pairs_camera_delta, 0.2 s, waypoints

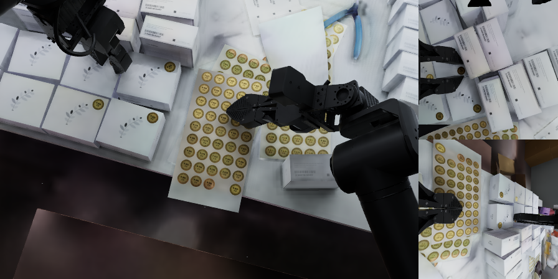R 51 -52 912, -70 4 72, 19 -95 24, 0. L -185 -147 900, 0 24 97, 87 48 -12, 29. Camera 895, 0 -25 -97

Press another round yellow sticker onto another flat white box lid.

R: position x=+2 y=+1 z=+3 rotation rx=-0.4 ry=+0.3 rz=+0.1 | L: position x=+1 y=+0 z=-5 rotation rx=-0.2 ry=+0.1 rz=+0.0 grip=+1
